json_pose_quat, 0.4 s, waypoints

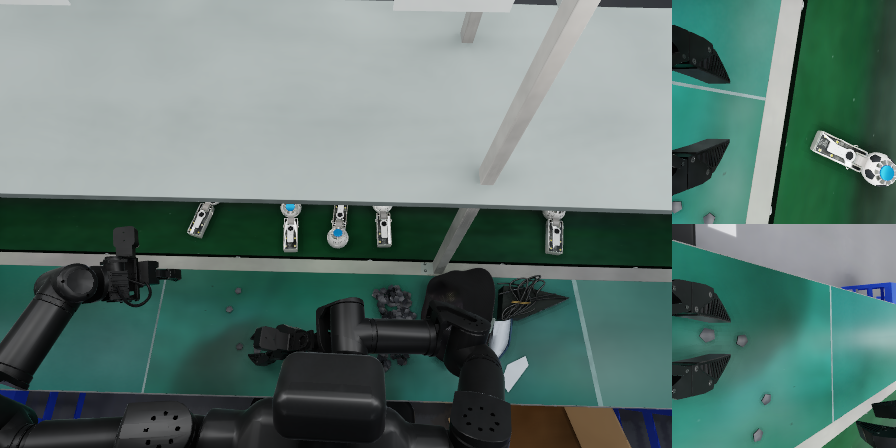R 217 208 42, 1 69 -73, 100 -1 0, 38. L 377 474 103, 25 5 -97, 17 -98 0, 66. Camera 38 -19 1224, 42 2 -91, 5 -100 0
{"right": {"position": [0.217, 0.208, 0.042], "rotation": [0.259, -0.660, -0.653, -0.265], "gripper": 0.038}, "left": {"position": [0.377, 0.474, 0.103], "rotation": [0.013, -0.988, -0.086, -0.129], "gripper": 0.066}}

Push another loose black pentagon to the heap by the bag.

{"right": {"position": [0.212, 0.212, 0.035], "rotation": [0.266, -0.654, -0.658, -0.264], "gripper": 0.037}, "left": {"rotation": [0.013, -0.988, -0.086, -0.130]}}
